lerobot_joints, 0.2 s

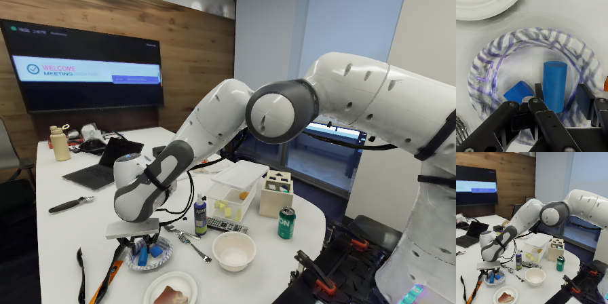R joints 28 71 3 -68 -5 139 59, 632 369 52, 0 0 -100, 46 89 0, 42. Camera 43 505 609, 71 -62 -34, -65 -76 3
{"j1.pos": 27.9, "j2.pos": 71.0, "j3.pos": 3.2, "j4.pos": -68.2, "j5.pos": -4.9, "j6.pos": 138.9, "j7.pos": 58.9, "grip.pos": 47}

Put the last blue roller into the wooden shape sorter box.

{"j1.pos": 28.0, "j2.pos": 74.2, "j3.pos": 3.1, "j4.pos": -64.4, "j5.pos": -4.9, "j6.pos": 137.9, "j7.pos": 59.3, "grip.pos": 40}
